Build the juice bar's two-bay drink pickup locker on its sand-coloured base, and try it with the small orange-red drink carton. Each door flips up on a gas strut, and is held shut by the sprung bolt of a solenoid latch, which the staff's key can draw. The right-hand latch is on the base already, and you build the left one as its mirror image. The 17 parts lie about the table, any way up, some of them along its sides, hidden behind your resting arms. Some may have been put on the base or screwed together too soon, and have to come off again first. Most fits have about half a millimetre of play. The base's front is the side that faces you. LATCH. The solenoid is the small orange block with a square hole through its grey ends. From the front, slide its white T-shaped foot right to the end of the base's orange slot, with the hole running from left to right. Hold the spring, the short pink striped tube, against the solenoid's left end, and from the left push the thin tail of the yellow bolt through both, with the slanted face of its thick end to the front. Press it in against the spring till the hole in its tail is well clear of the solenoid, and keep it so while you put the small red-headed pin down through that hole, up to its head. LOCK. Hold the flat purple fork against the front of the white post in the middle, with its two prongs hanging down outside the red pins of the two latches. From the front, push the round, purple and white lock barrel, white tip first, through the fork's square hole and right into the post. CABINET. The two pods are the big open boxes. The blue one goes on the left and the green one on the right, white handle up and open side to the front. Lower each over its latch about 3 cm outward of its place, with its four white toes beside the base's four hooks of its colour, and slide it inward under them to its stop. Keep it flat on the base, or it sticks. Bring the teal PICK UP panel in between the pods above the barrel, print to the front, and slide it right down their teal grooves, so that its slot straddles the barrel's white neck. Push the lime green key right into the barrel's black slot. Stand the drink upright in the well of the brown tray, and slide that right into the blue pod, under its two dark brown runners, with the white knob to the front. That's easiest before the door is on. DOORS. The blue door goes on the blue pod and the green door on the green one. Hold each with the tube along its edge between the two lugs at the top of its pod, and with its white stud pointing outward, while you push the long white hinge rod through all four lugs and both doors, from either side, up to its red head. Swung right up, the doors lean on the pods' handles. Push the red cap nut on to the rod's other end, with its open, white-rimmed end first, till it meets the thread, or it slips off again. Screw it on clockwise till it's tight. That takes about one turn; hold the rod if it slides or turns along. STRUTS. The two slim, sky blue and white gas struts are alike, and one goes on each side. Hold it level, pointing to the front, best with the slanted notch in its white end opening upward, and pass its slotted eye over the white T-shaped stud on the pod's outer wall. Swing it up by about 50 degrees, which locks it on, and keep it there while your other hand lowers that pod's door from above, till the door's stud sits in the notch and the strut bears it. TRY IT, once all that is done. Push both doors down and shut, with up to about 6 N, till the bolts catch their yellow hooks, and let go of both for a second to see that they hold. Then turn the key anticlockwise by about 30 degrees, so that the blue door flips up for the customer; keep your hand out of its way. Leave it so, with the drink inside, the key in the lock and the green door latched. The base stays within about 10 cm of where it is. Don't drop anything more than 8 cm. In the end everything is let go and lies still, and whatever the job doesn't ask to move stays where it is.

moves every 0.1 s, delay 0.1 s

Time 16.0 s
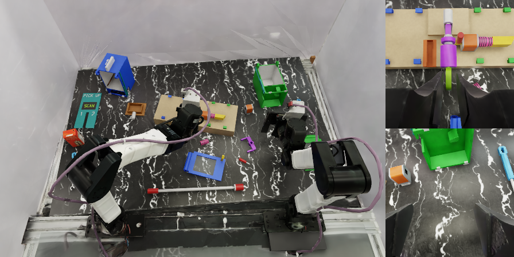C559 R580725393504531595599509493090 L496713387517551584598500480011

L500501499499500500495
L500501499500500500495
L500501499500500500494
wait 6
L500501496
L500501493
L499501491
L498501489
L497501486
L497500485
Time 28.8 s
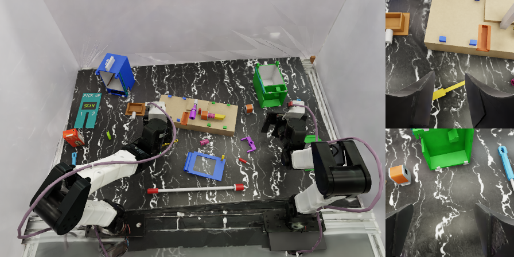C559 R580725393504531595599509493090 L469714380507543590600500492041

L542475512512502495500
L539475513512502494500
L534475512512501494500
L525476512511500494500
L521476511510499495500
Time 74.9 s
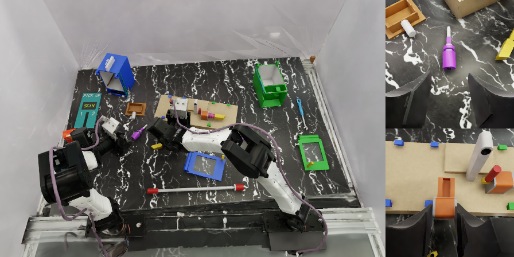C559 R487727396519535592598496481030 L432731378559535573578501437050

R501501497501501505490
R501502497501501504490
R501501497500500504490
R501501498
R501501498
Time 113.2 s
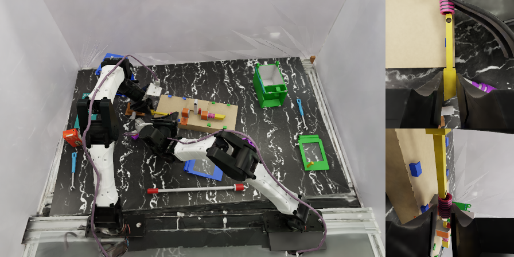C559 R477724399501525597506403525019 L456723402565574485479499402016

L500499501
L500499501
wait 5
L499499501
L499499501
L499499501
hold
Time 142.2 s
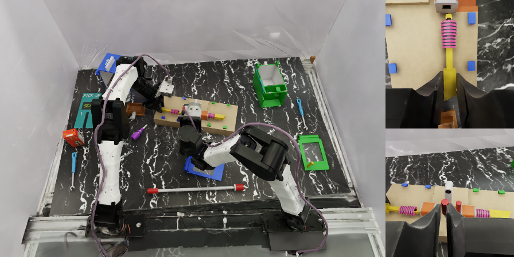C559 R497709395510499599599500490009 L466728408565574484478498402016

L504493500
L504493501
L503494501
L502494501
L500494502
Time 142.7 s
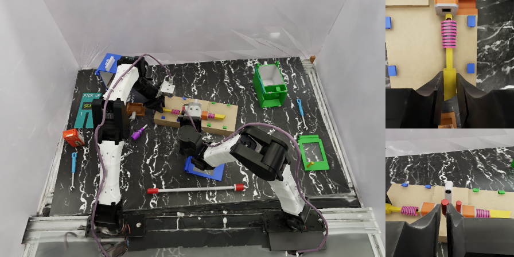C559 R497709395510499599599500490009 L467728408565574484479497402016

L500494502
L500494501
L500494502
L498494502
L497494502
L497494502
L497494502
L497494502
L497495502
L497495502
L498495501
L498497500
L499498499
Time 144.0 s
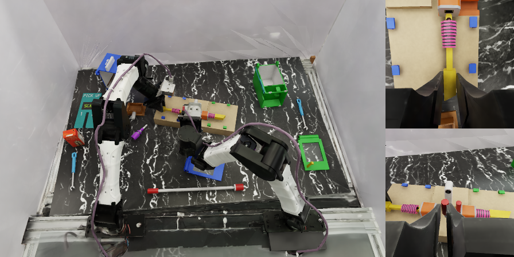C559 R497709395510499599599500490009 L467727408565574485479498402016

L499498499
hold
hold
hold
hold
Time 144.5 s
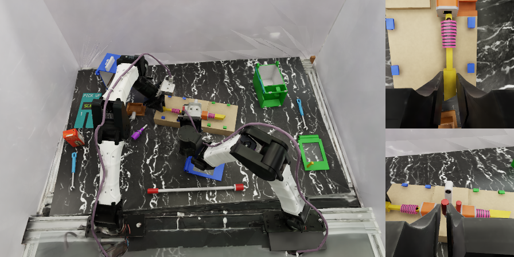C559 R497709395510499599599500490009 L467726408565574484479498402016

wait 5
L503501499
L506500499
L507500498
L507501498
L508502498
L509504497
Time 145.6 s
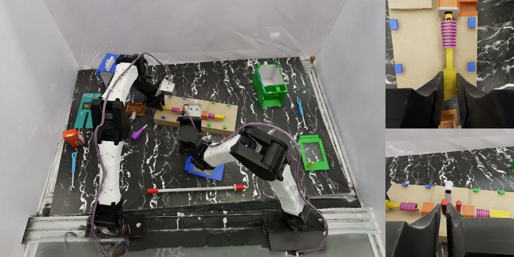C559 R497709395510499599599500490009 L467725408565574486479500402016

L509506496
L508507496
L507506496
L506506497
L506506497
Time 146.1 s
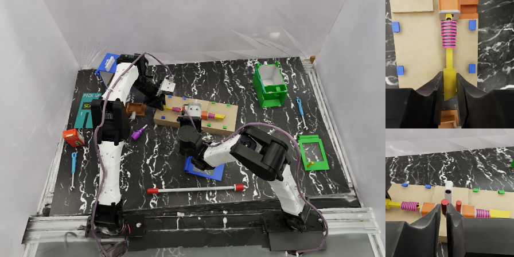C559 R497709395510499599599500490009 L468725408565574486479501402016

L505505497
L505504497
L505503498
L503501499
hold
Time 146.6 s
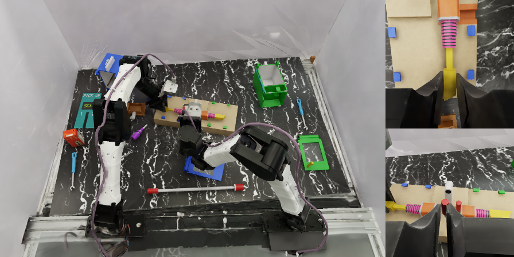C559 R497709395510499599599501490009 L471726407565574485478499402016

L496500502
L496500502
L496500501
L497500501
hold
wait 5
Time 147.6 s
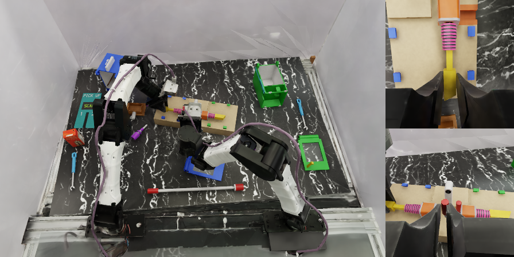C559 R497709395510499599599500490009 L470726407565574485479498402016

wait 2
R499501508 L506499499500501498490
R498503516 L511497497500501496490
R497502516 L511497498500501496490
R495501519 L515497497500501496490
R495498519 L519497496500501496490
R494497517 L520497496500501496490
R496499513 L522497495500501496490
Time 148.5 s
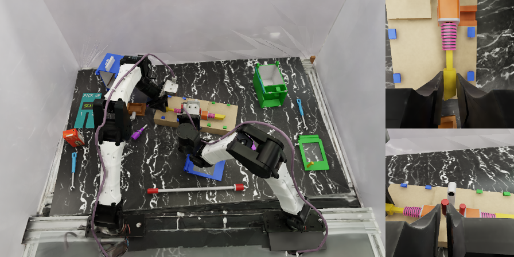C559 R496711399510500600600500490009 L471726407566574484479499402016

R498500510 L521496495500500497490
R498500509 L521496495
R498500509 L520496495
R498497508 L522497496501500499490
R498495507 L524498495501501500490
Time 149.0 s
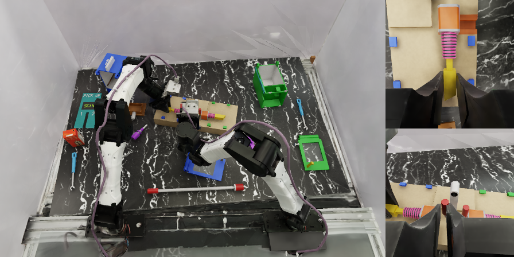C559 R495714401509501600600498491009 L473726407566573485480498402016

R498492506 L524498496
R498492506 L522498497
R498492506 L519499497
R498492506 L517499498
R499493505 L516499498
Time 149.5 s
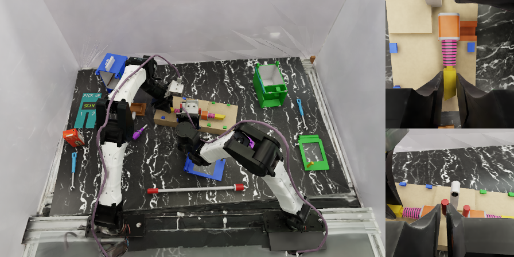C559 R495713402509500600600499491009 L476726406566574485480497402016

R500496504 L515499498
L513499498
L510499499
L506499499
hold
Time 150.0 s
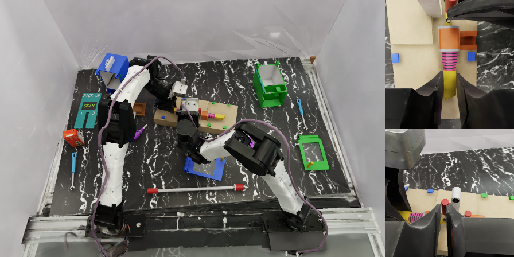C559 R495712403510500600600500490009 L480726405566574484479499402016

hold
L498499501
L498499501
L498499501
L498499501
L498499501
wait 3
R500502500
R500503500500501499492
R500505500
R501506500501501499492
R501505500
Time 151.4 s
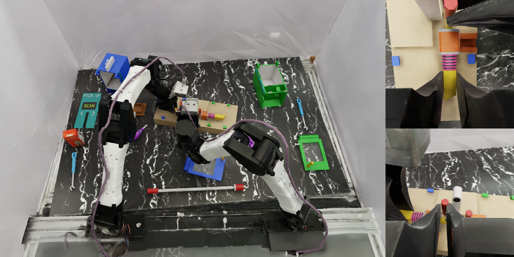C559 R495713403510500600600500490009 L480726405566574485479499402016

R502504500502500499492
R502501500
R502499500
R502499499
R502500499
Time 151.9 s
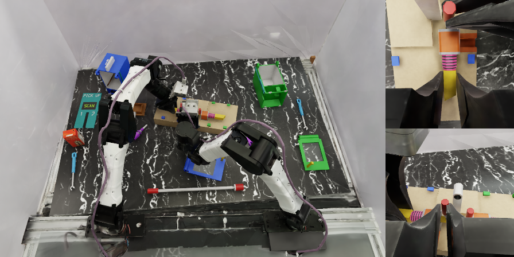C559 R494715403510499600600501490009 L480726405566574484479499402016

R503500499
R503501499
R503501499
R502502499
R502503499
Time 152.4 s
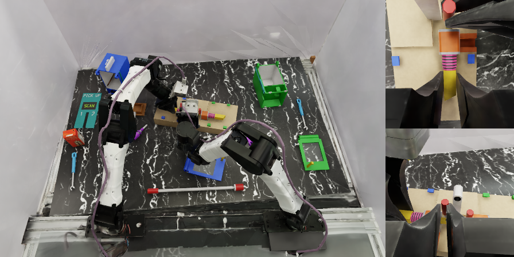C559 R494714403510498600600501490009 L480726405566574484479498402016

R502504499
R502504499
R502503499
R502503499
R501502499
hold
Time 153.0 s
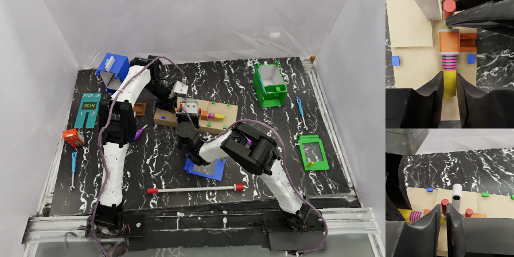C559 R495715403510498600600499490009 L480726405566574484478499402016

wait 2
R500502500
R500504500
R500505500499500500492
R500506500
R500506500498500501492
R500507500
R500506500
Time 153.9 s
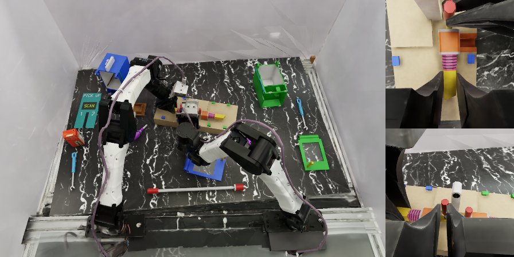C559 R495716403510498600600499490009 L480726405566574484478499402016

R501506500
R501506500
R501506500
R501506500
R501505500
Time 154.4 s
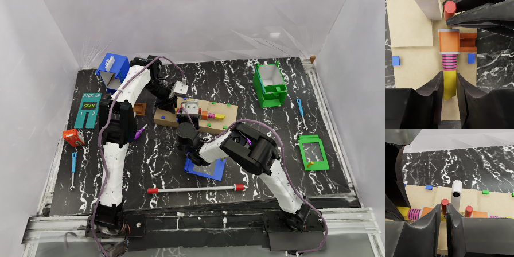C559 R495716403510499600600500490009 L480726405566574484479499402016

R501504500
hold
hold
hold
hold
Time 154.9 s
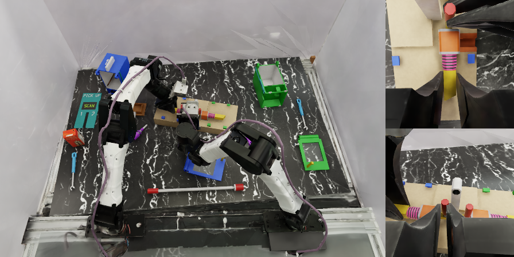C559 R495717403509500600600500491009 L480726405566574484479499402016

hold
R500502500
R500505501499500499492
R499508501
R500508501
R500505501
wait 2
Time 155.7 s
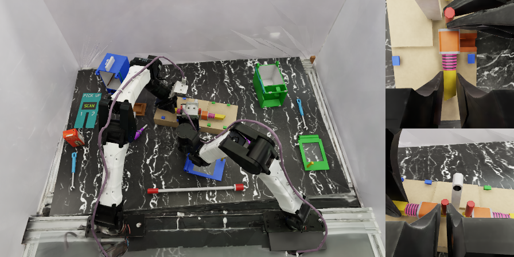C559 R495719403509501600600499491009 L480726405566573484479499402016

hold
R500501500499500501514
R500501500499500501507
R500501500499500500506
hold
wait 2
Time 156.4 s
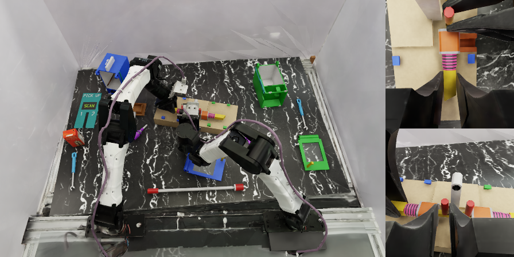C559 R495720403509501600600500491016 L480726405566573484479499402016

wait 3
R497494491
R495488482
R495483475
R497477469
R496476475
R496472485504501506500
R498473494505501508500
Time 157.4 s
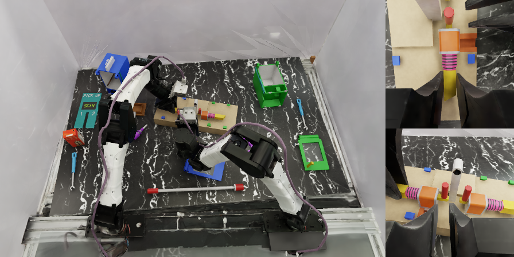C559 R494720396508505600599492492016 L480726405566573484479499402016

R500478496504502507500
R500478497504501507500
R500478497504501507500
R499479497504501507500
R498483497504501506500
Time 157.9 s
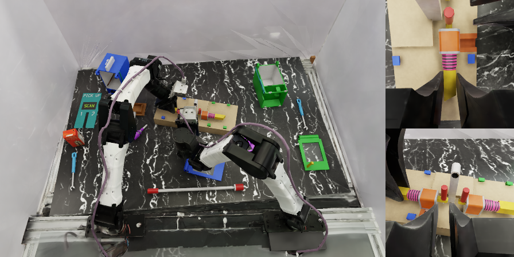C559 R495717396509504599599494491016 L480726405566573484479499402016

R497491498503500504500
R497498498
R498501499
R499503500
R500503500
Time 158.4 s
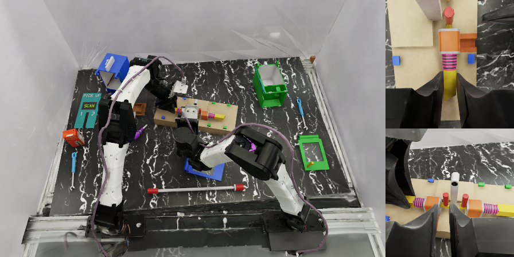C559 R494713395510501600600500490016 L480726405566573484479499402016

R500504500
R500504500
R500504500
R500504500
R500504500
R500504500
R499503500 L497501501
R499503500 L494501502500499501490
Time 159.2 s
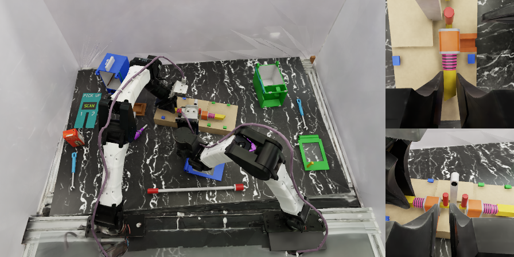C559 R495713395510501600600500490016 L480726405566573484479499402016

R499503500 L493501502
R499503500 L494501501
R499503501 L495501501
R499503501 L495501501
R500503500 L496501501
R500503500 L496501501
R500502500 L497501501
L498501501
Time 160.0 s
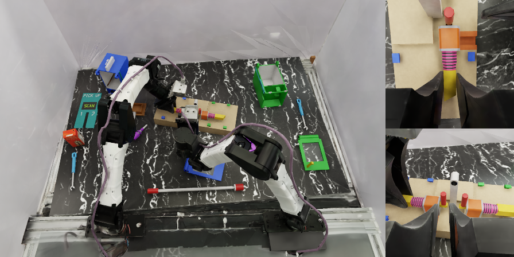C559 R495714395510501600600499490016 L479726406566573485479498402016

hold
hold
hold
R509492498495504504500 L499501500500500500521
R519485496490507508500 L499501500500500500521
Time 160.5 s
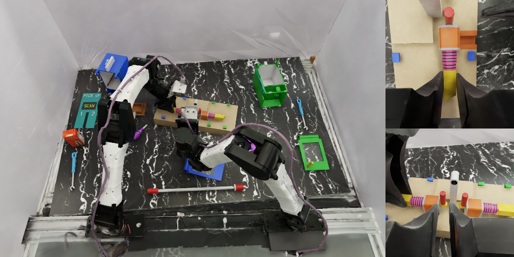C559 R495715395510502599600498490016 L479726406566573485479498402017

R527475494486511512500 L499501500500500500519
R533460492486514518500 L498505498
R535456492485516520500 L497506497
R540462493484518518500 L497505497
R543473490481518515540 L490492498
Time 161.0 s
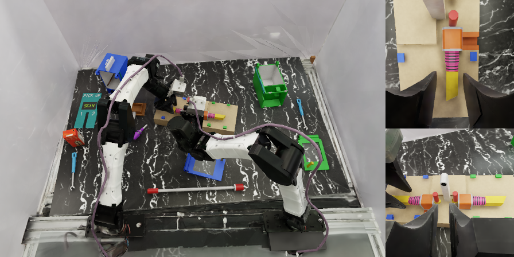C559 R499706392516520597598510482016 L479724407568572486479500402035

R544479487480516514540 L483479499499499502500
R537485487485513510540 L483479500
R538482485485513511527 L476483494499493500500
R537479486485514513523 L472492484497488498500
R538475487484515516511 L470493477498483494500
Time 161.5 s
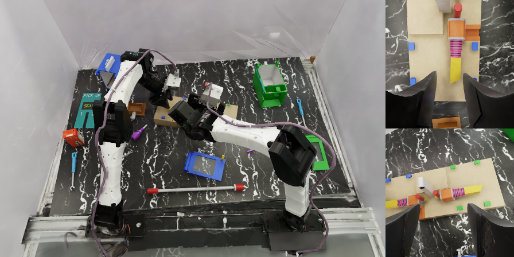C559 R509702390526542587592515465075 L474720407568572488482501402035

R541474487484516518500 L471481484505479491500
R543479484484516518500 L474476492510476488500
R541484482483516517500 L477481495511476488500
R538491482483516517500 L478489496510475487506
R536495483483516517500 L478495496508475487506
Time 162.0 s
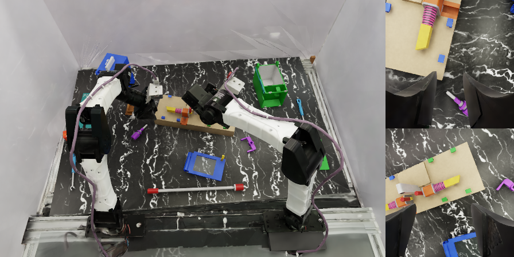C559 R521699387530565570582520446081 L461718395575566506507501400036

R535501483483516518500 L477498496508475487505
R534504484484516518500 L476498496509475487500
R533510483484516518500 L476499497509476488500
R533518481483515517500 L476501497509477488500
R532526480483515516500 L478502499509479489500
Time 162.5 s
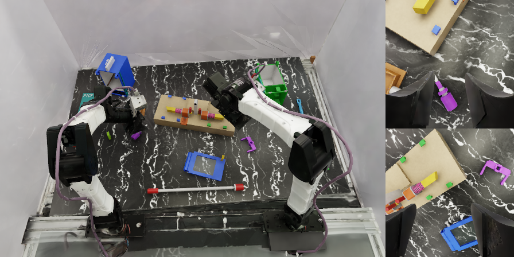C559 R533704384527583548567520428081 L450722388576556533538503408042

R531529481483514516500 L479504499508481490500
R520517487489511513500 L487499503507487493500
R517515491491511514500 L488497504507488493500
R516516494492511515500 L488498503507488494500
R514514494494510512500 L490500499506490494500
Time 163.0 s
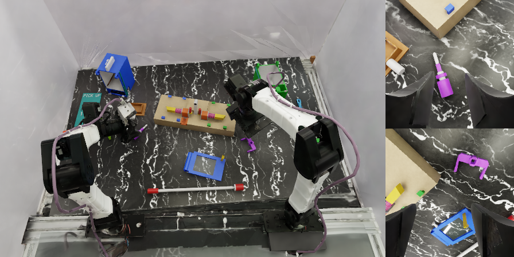C559 R543716378520595525554510416081 L443726385572548551556503417042

R520518494492511512500 L488502498505490495500
R517518495492510512500 L488500500506490495500
R515517495493509511500 L490499500506491496500
R517518495492509510500 L491499499505492496500
R513518495492507509500 L492497501505493496500
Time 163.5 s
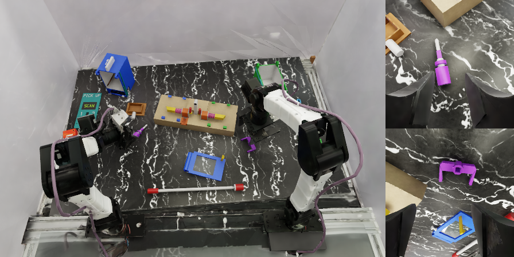C559 R550725376510599511541506409081 L438730382568543560566501425042

R512519494492506508500 L492497501505493497500
R512518493492505507500 L492498500504493497500
R511514494493504505500 L494498500504495497500
R507508496496503504500 L494498500504494497500
R506504497497502502500 L494499500504494497500
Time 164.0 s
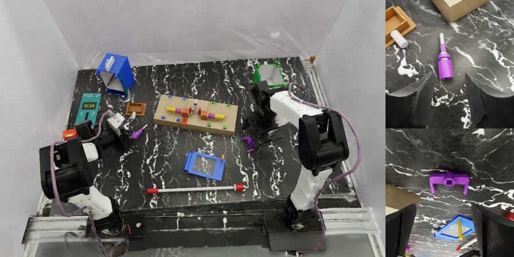C559 R554731374502600502535502406081 L435731381565539566571501430042

R504501496 L494502498503494497500
R505500496 L493502498502494497500
R505501496 L492503499502494497500
R506501497 L495503499501495498500
R505501496 L497503499501497498500
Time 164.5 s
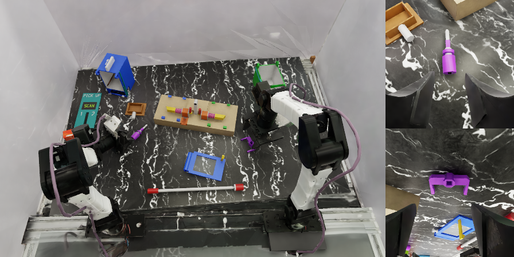C559 R554732374500600502534501406081 L433732380561536571575501434042

R504500497 L499502500
R502500496 L499502500
R501500497 L500504499
R501500497 L500504498
L500504498
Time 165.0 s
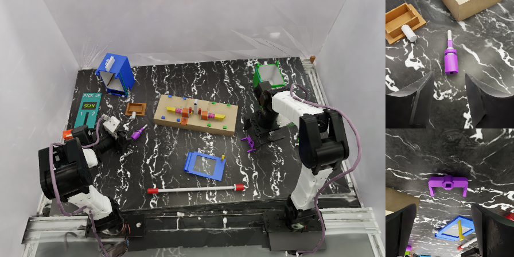C559 R554732374500600501533501406081 L433732380561534572576502435042

hold
hold
hold
hold
hold
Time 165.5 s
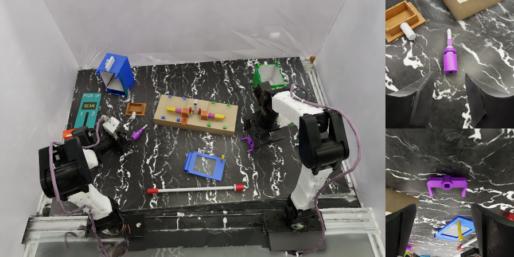C559 R555732374500600501533500406081 L432732380560534572577501436042

hold
R500508500 L505507504
R500515500 L509512508
R500520500 L511515511500499500500
R499519504 L510511511
R498517508 L506505513502497502500
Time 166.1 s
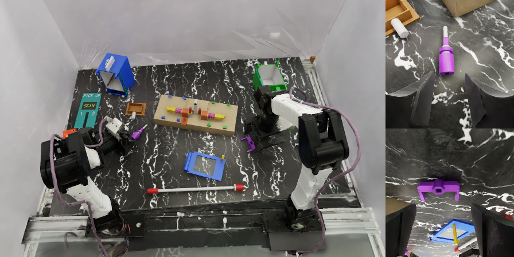C559 R555735371501600497533497406081 L435737380562534571576497435042

R498515509503500501500 L502502514503497502500
R498513509503500501500 L502503513503497502500
R498513508503500501500 L502504512502497502500
R498513508 L502503513502497502500
R498513507 L502502513502498503500
